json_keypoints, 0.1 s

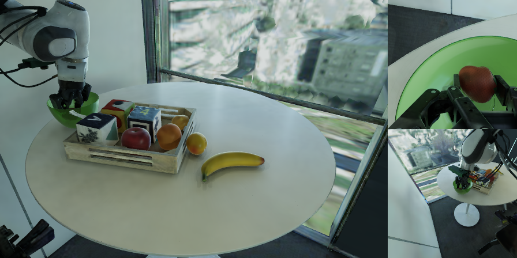R 537 325 31, -5 30 -95, 98 17 0, 47. Camera 166 -416 398, 72 48 -50, 57 -82 3
{"arm": {"points": [543.4, 289.1, 145.5, 504.5, 319.1, 31.1, 570.0, 330.7, 31.2]}}

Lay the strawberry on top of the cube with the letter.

{"arm": {"points": [538.9, 270.3, 212.8, 519.6, 303.8, 98.4, 545.1, 308.3, 98.4]}}
